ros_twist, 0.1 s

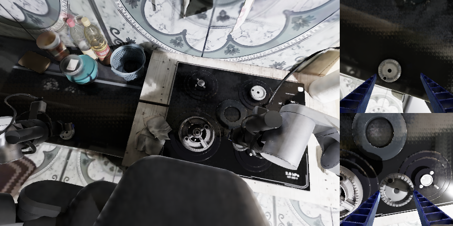R 282 -238 177, 17 -3 -98, -17 -99 1, 64. L 220 488 87, 37 14 -92, 35 -94 0, 86. Camera 139 -1 800, 31 6 -95, 19 -98 0

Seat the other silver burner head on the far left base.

right_twist: {linear: {x: -0.006, y: -0.012, z: 0.001}, angular: {x: 0.01, y: 0.00, z: -0.03}}
right_gripper: {position: 0.048}
left_twist: {linear: {x: -0.015, y: 0.023, z: -0.054}, angular: {x: 0.00, y: 0.00, z: -0.08}}
left_gripper: {position: 0.086}
